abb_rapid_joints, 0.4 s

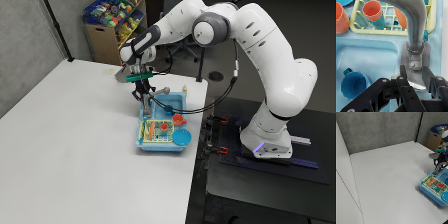R joints -25 54 5 -82 18 104 45, 571 -120 142, -32 51 -80, 93 32 -17, 30. Camera 300 543 908, 14 -63 -76, -98 -22 0
MoveAbsJ [-24.7,53.7,5.0,-82.1,17.7,103.7,44.7], vmax, fine, tool0;
g_MoveTo 30.0;

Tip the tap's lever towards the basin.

MoveAbsJ [-25.1,52.7,5.7,-84.6,19.0,106.5,44.1], vmax, fine, tool0;
g_MoveTo 30.3;
